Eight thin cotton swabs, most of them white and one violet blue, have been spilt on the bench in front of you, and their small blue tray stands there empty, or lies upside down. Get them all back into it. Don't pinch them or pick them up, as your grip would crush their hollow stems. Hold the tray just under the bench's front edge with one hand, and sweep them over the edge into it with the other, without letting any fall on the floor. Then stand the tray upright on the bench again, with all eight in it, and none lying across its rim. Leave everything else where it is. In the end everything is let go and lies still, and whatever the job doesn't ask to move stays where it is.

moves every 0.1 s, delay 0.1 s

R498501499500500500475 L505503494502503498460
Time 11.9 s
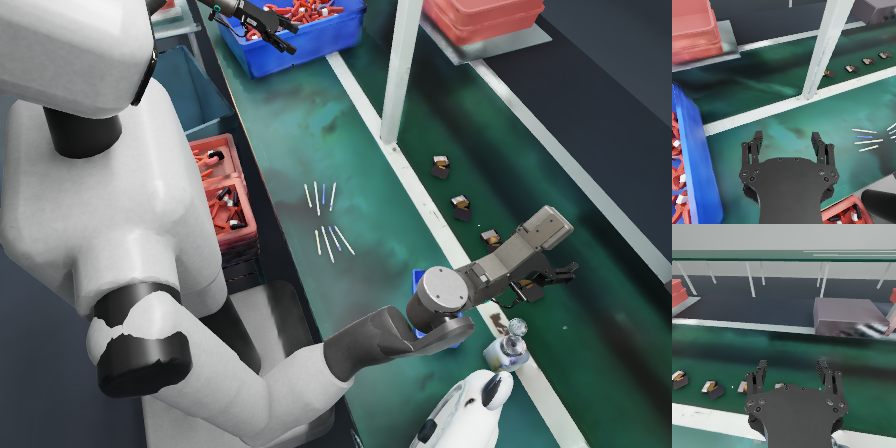C557 R588649336584527547549500413072e471675280 L478650473583556499499499400073e359635432

R495502499500499500475 L509505488504507497460
R489505497499498501484 L518513475508515494468
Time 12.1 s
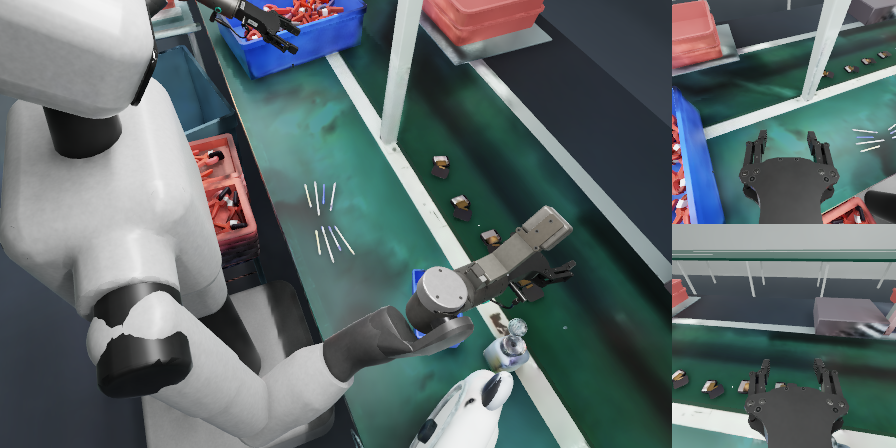C557 R588650336584528547549500413057e471675279 L480650472584554498496501400051e359635432

R485507495499498502500 L527518464513522490487
R479511493499497503500 L531524457516526489500
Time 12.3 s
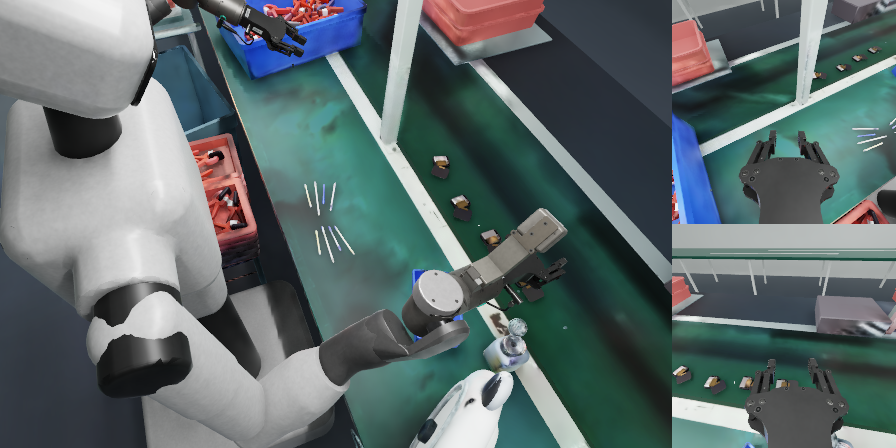C557 R585651336583529548550500413048e469676278 L484652467587549491484511402031e359635432

R474514492498496503500 L532525456518527489500
R470516491497495503500 L532525455520528489500
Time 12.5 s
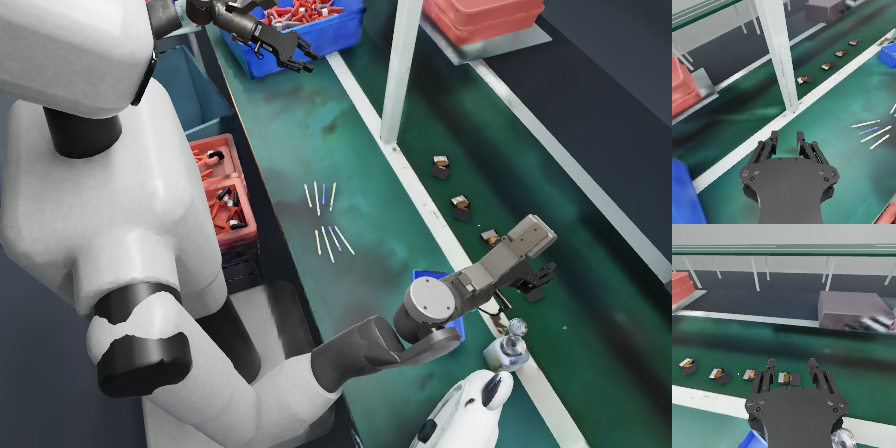C557 R581653335581531550552500415048e466676275 L491656458588544481468525409029e361635435

R468517491498495503500 L532524455522528488500
R468518490498494503500 L532524455525529488500
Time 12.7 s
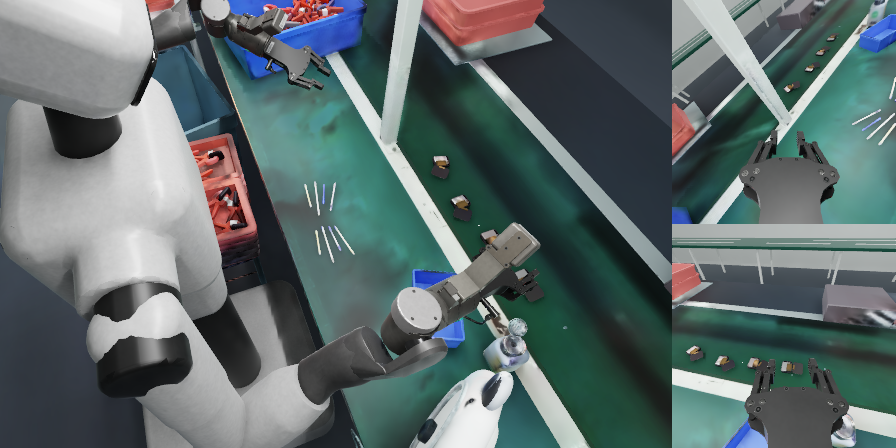C557 R576655333579533552555500416048e462676272 L496660451587541472457538418029e363633438

R468519490497494503500e474493468 L532525456526529487500
R469519489497493503500e476490467 L529521461523527489500
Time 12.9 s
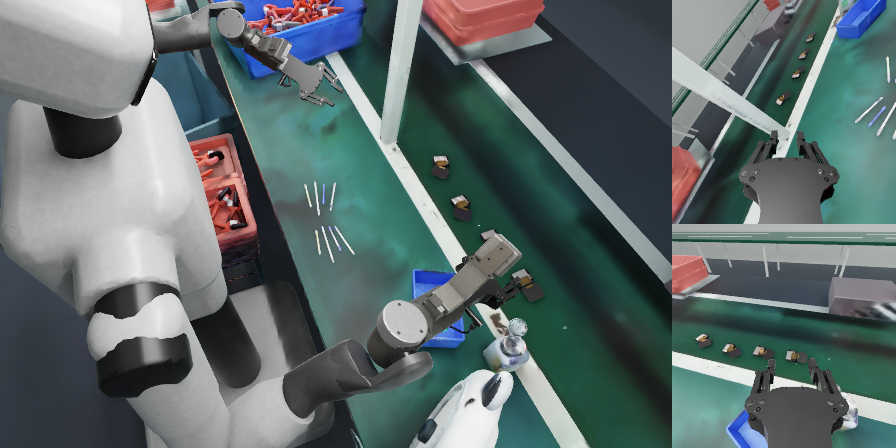C557 R568660331575536555559500419048e456675266 L504665440583538460445561443029e372628447

R481512493498495502500 L515516476516518494500
R482512492498496502500 L513513483517517494500
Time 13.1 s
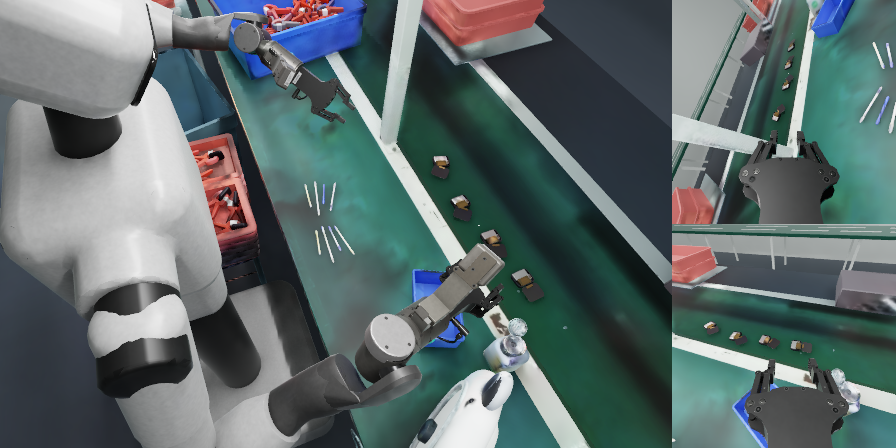C557 R563663330572538558563500422048e451674260 L509670432578539451441572463029e380623454

R487507496498497501500 L513510484513515495500
R481513494497495502500 L520508477518521492500e530548494
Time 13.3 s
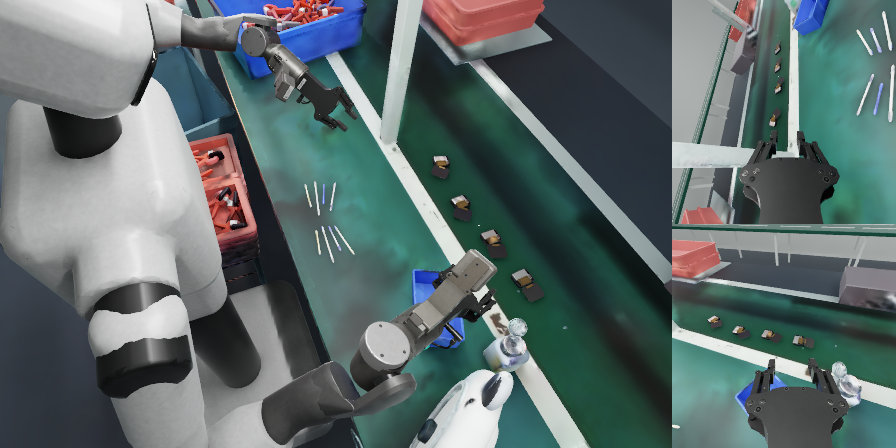C557 R560664329570539560565500424048e449673258 L510673430575542448440576475029e384623456

R475516493497491503500 L524511471525528490500
R470523489497489504500 L524511470526532491500
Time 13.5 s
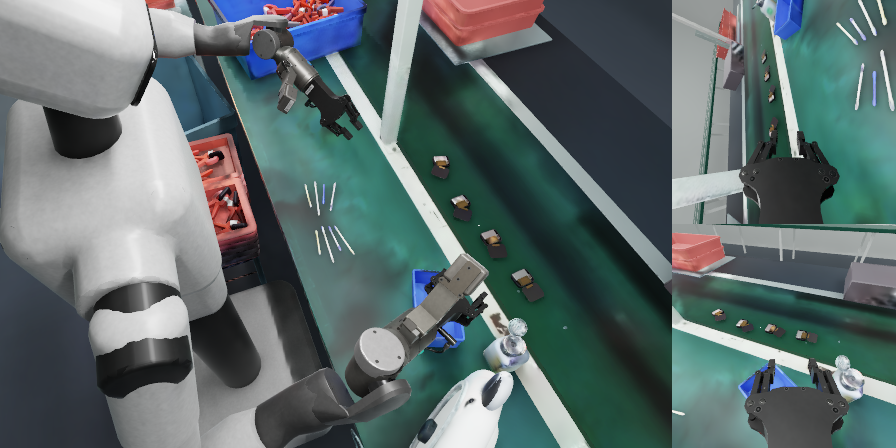C557 R557666328568540561567499426048e447672255 L512676426568546443440580494029e389632455

R471522488497489503500 L521510475527533493500
R472523489496490503500 L517511478529532496500
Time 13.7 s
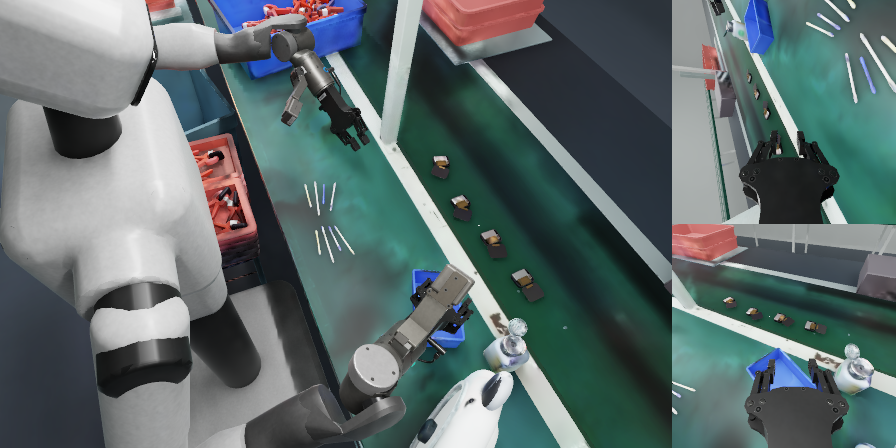C557 R549671326560544567574500433048e442667248 L517681418553557438449581531029e402641453

R475522490496490503500 L513509478530531498500
R479518492497491503500 L508509483531528501500
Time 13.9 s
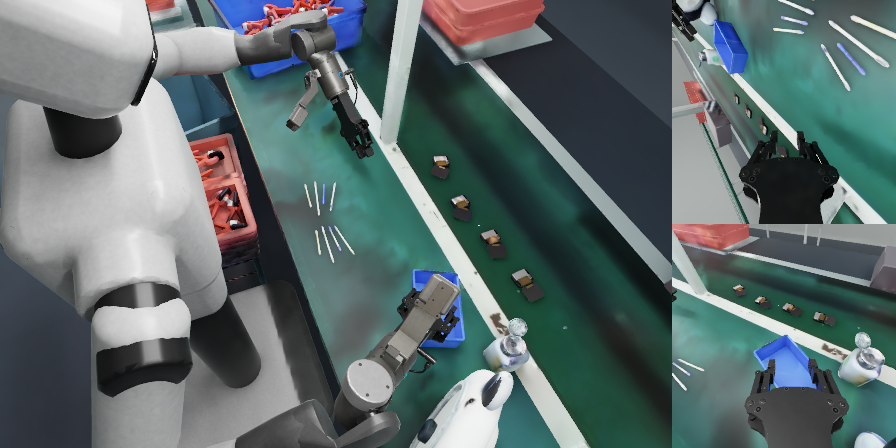C557 R545675325556546569578499437048e439665244 L518684415543567439458574552029e411644452

R484515492498493502500 L503510487532525503500
R489510495498496501500 L496510492529515508500e537473505
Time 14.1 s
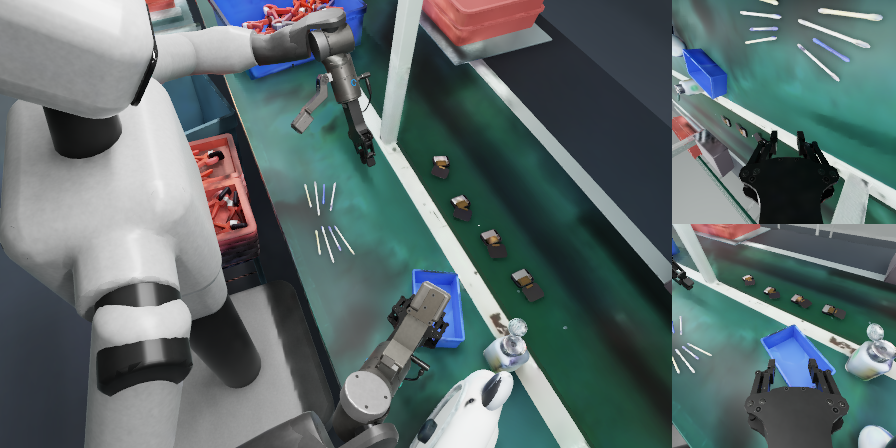C557 R540679323549548573583500444048e437661240 L519687411528583452472555579029e423642452

R493508496499498501500 L491509493526505511500e533463508
R497503499 L481512497524496516500
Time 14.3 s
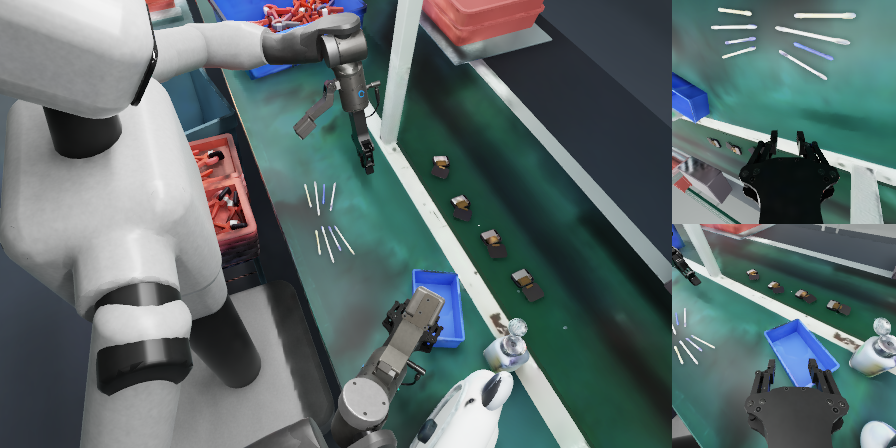C557 R538681322547549573584500446048e436660239 L518690410519593468476537590029e431636453

R499502499 L474512494522491519500
L481508502520494513500e534440499
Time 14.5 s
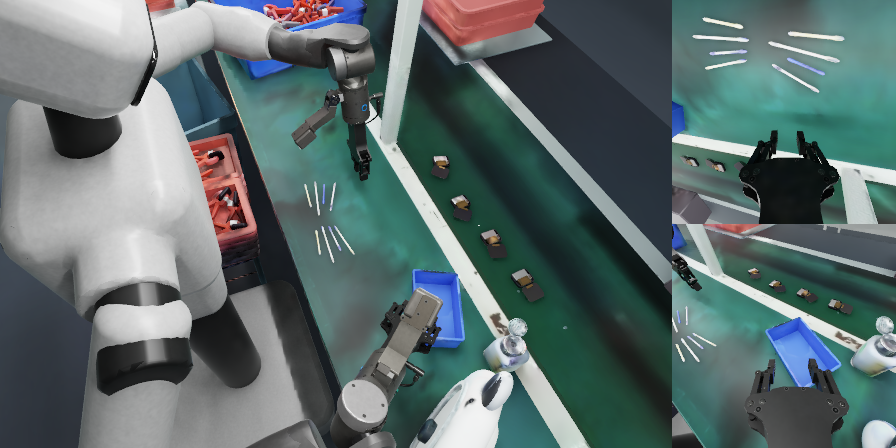C557 R537681322546549573585500447048e436659238 L515692408511597479470524592029e436629454

Re502497496 L489503510517499506500e524457496
Re502497496 L496500507509501502500
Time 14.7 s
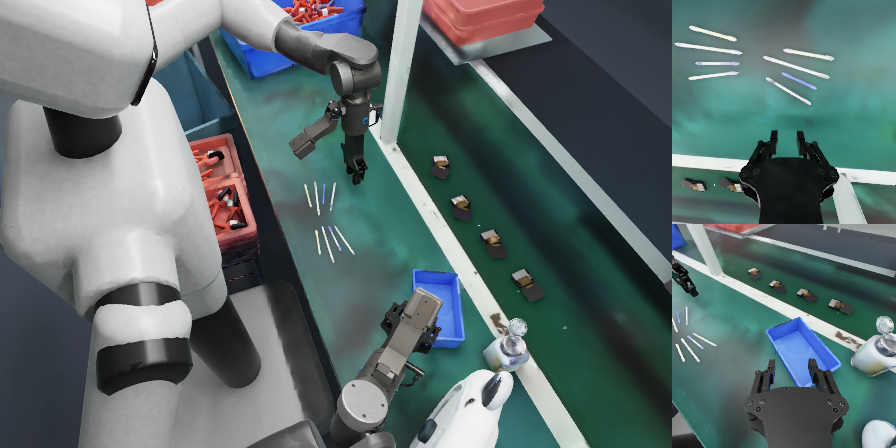C557 R537681322546550573585500447048e436659238 L511694408501600493463507593029e443617454

hold
hold
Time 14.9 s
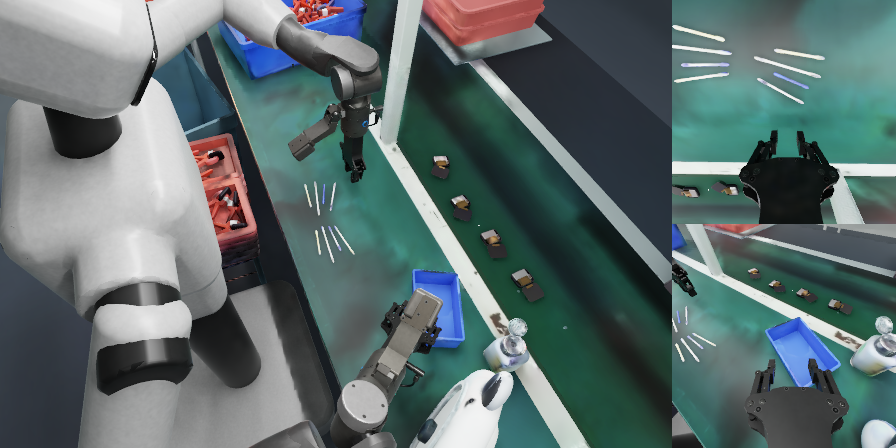C557 R538681322546550573585500447048e436659238 L510694410500600500464499593029e446612453

hold
hold
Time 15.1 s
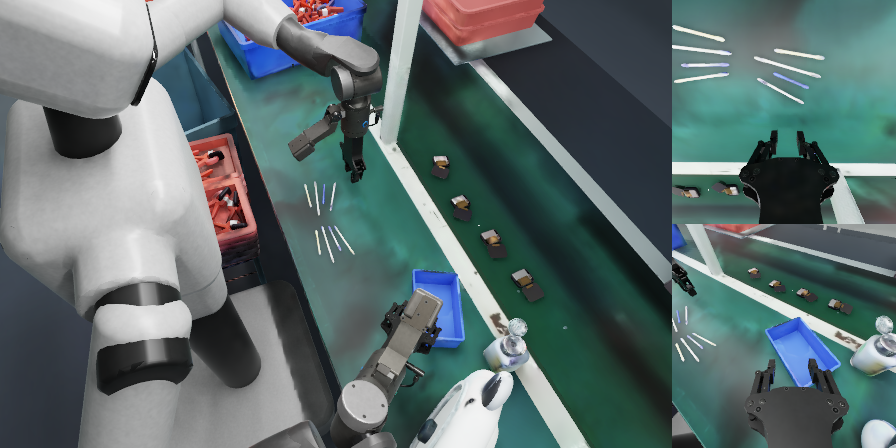C557 R537681322546550573585500447048e436659238 L510694410500600501464499593029e446612453

R501506504 L497504499
R502512509499500499500 L494507498
R504522513 L492516497
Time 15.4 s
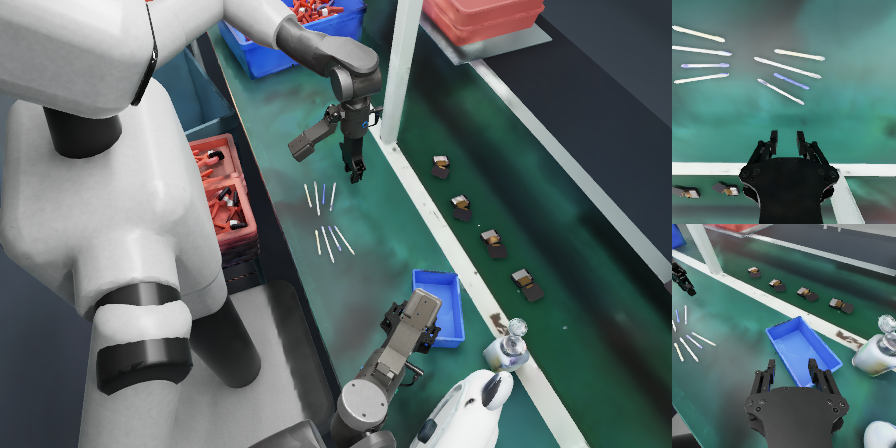C557 R538683323546550573585499447048e437659238 L509695409500600501464499593029e446612453

R505529516499499499500 L491523498e501495500
R504527512 L493522499e503490499
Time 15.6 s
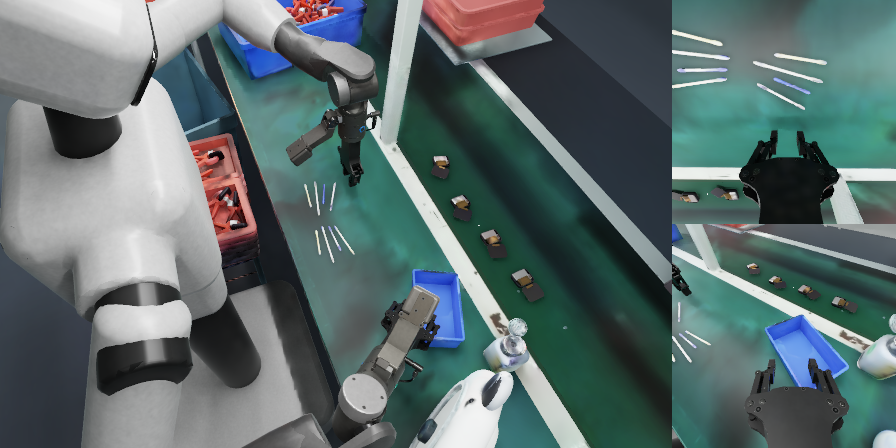C557 R538686325547550573585498447048e437660238 L508697409500600501464499593029e445613454

R503520508 L498514502
R502510503 L501506501
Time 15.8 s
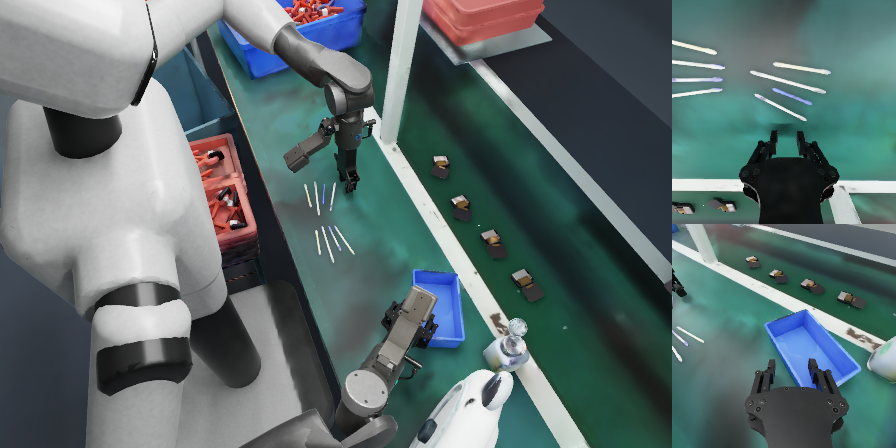C557 R539693327546550573585498447048e439661240 L506702408499600500464500593029e446611453

R501503501 L500502501
hold
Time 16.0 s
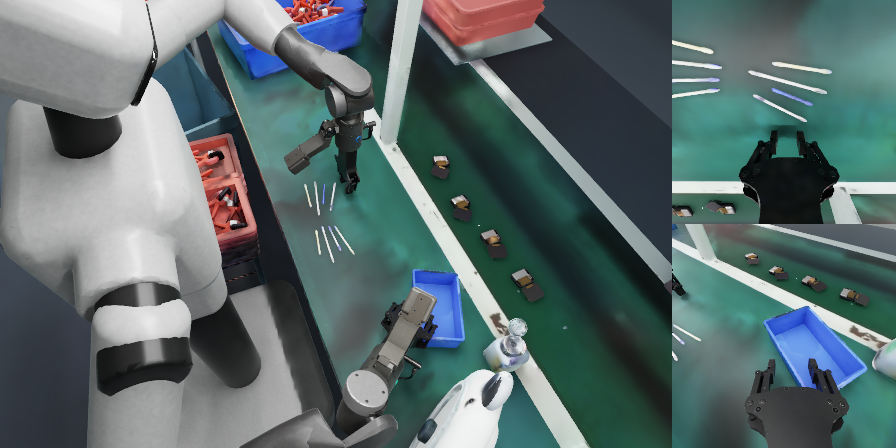C557 R539695328546551573585498447048e439662240 L507703408499600500464499593029e447611453

hold
R501499501500501499460 L500503500
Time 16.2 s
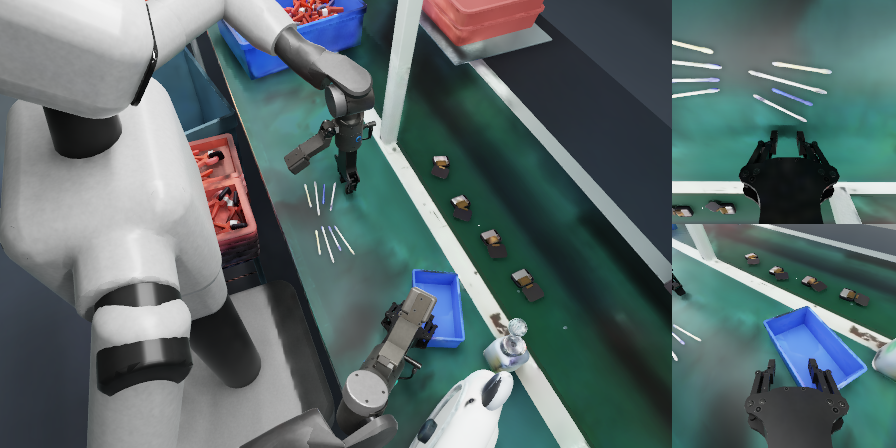C557 R539695328546551573585498447048e439662240 L507703408499600500464499593029e447611453

R501500501500501499460 L500504500
R499499501501500500465 L500505501
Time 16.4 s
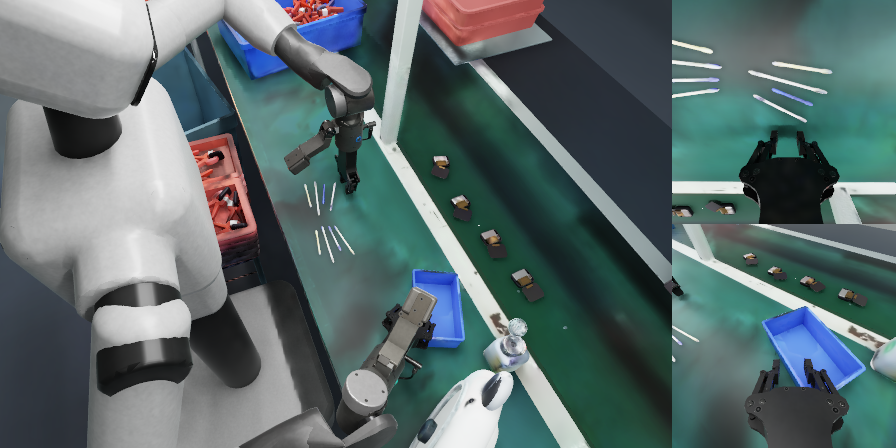C557 R540695328547550573585497447026e439662241 L507703408499600500464499593029e447611453

R499501499500500500484 L500505501e505487498
L500505500e506484497
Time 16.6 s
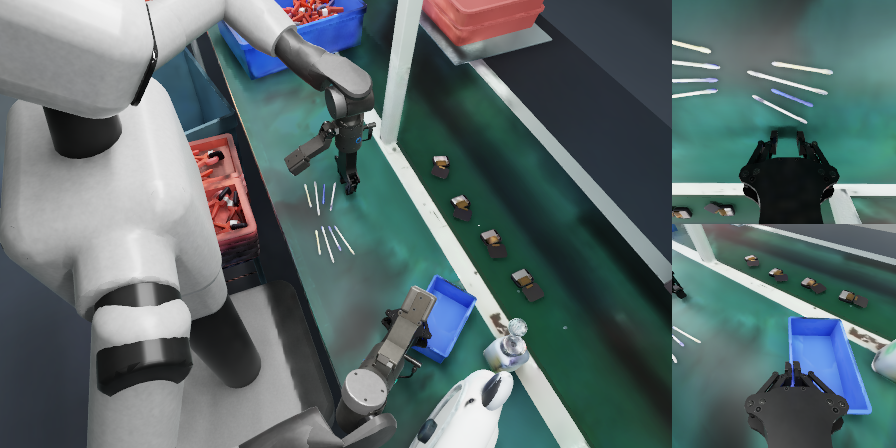C557 R540695328547550573585497447003e439662241 L507704409500600500464499593029e447611453

L501503503
L500504501
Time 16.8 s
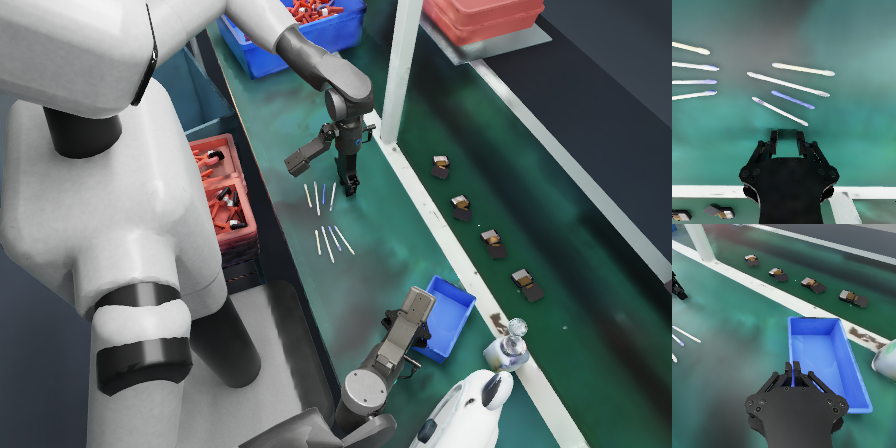C557 R539695328547550573585497447003e439662241 L507705408499600500464500593029e448608452

R500500500 L500500500
hold
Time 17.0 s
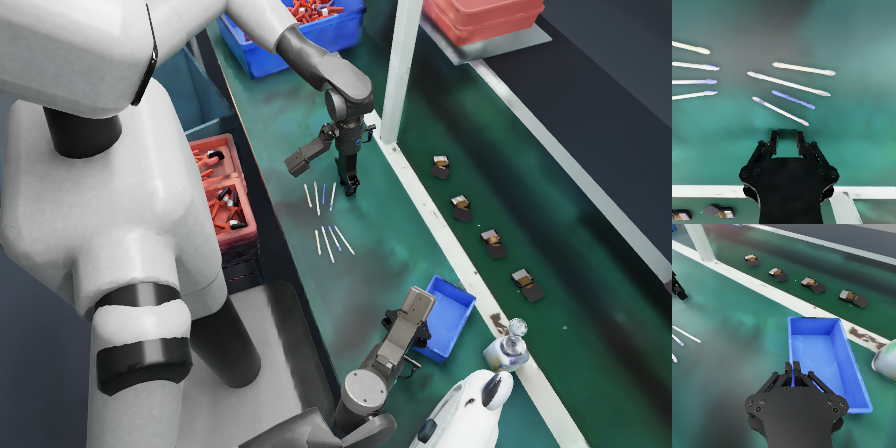C557 R539695328547550573585497447003e439662241 L507705408500600500464500593028e448608452

hold
hold
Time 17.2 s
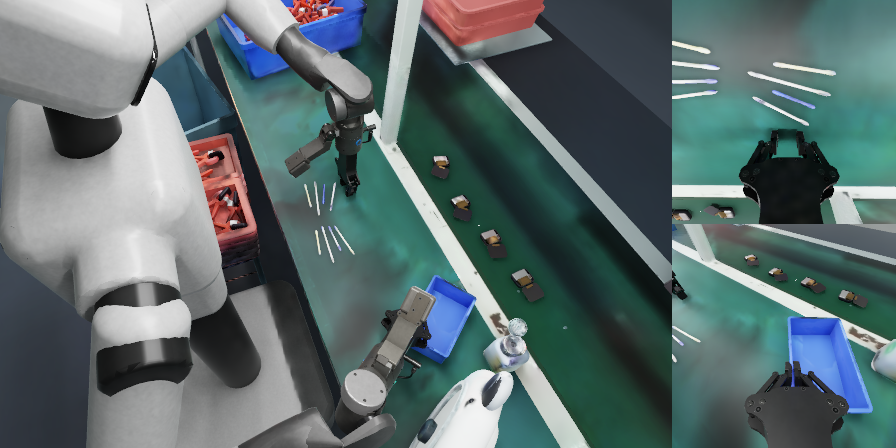C557 R539695328547550573585497447003e439662241 L507705408500600500464500593028e448608452

R500491500
R500482500
R479476497501493500498 L495500499
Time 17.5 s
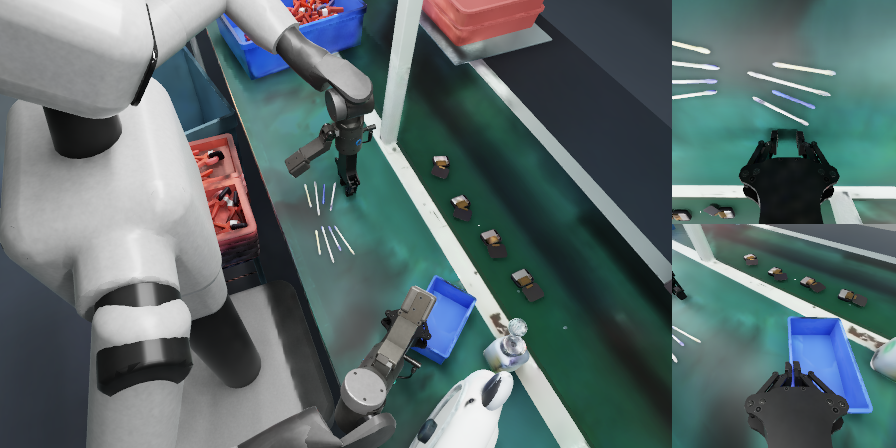C557 R539693328547551572584498446003e438661240 L507705408500600500464500593028e448608452

R458476493501487500498 L489500498e497490502
R441487487500483501498 L478501493e492488505
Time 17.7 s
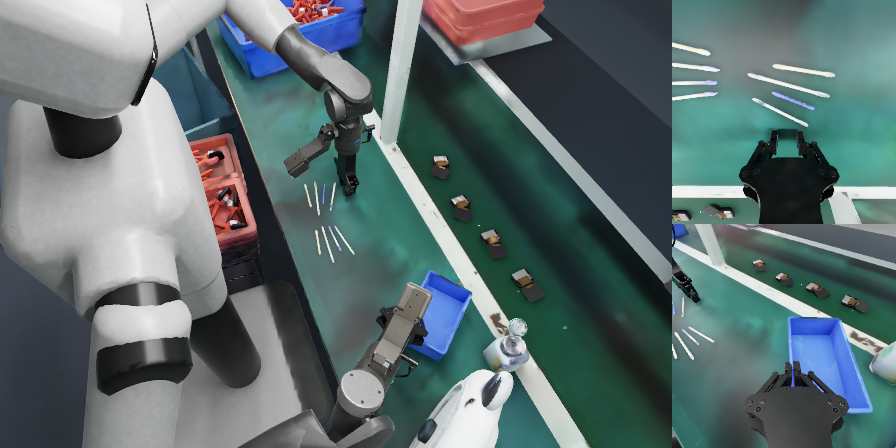C557 R536689328544550574586498450003e438660239 L506705408500600501464499593028e448608452

R434495485500481501498 L470500490
R431501482500479502498 L464500486
